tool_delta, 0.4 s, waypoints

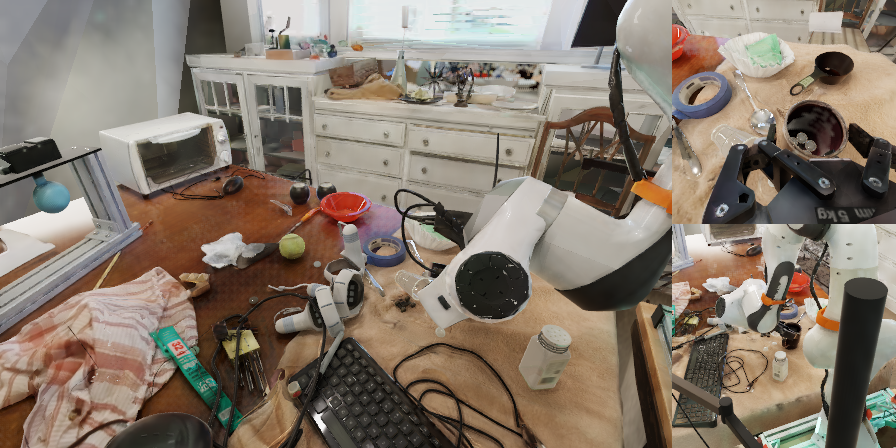R 257 431 512, 30 58 76, 93 -1 -36, 88. Camera 506, -1 52 86, 100 1 0

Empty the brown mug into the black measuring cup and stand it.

R494501510499500502500
